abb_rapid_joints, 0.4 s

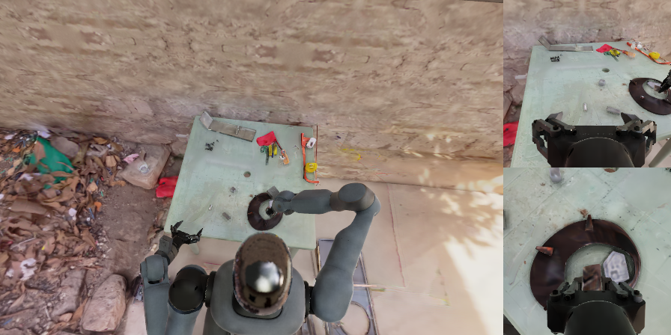R joints 38 68 -107 96 122 -25 21, 465 -46 33, 18 18 -97, 68 -73 0, 33. L joints 108 -81 -73 -136 -15 34 45, 303 321 182, 79 -24 -56, -27 -96 3, 103. Camera -87 25 1430, 51 4 -86, 10 -99 2
T_ROB_R: MoveAbsJ [37.8,68.2,-106.7,95.7,121.8,-25.1,21.1], vmax, fine, tool0;
T_ROB_R: g_MoveTo 33.1;
T_ROB_L: MoveAbsJ [108.3,-80.9,-73.3,-135.6,-14.9,34.2,45.5], vmax, fine, tool0;
T_ROB_L: g_MoveTo 103.2;

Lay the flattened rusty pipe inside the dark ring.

T_ROB_R: MoveAbsJ [37.6,70.1,-108.9,94.4,122.2,-23.0,20.0], vmax, fine, tool0;
T_ROB_R: g_MoveTo 0.0;
